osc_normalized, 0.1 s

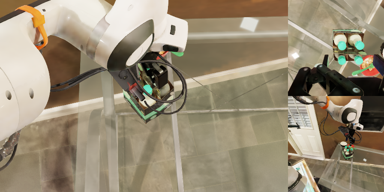R 541 -106 265, 2 2 -100, 46 89 3, 86. Camera 146 -296 1076, 38 18 -91, 43 -90 0

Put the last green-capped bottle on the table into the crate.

[0.000, -0.001, 0.002, 0.000, 0.000, 0.000, -0.99]
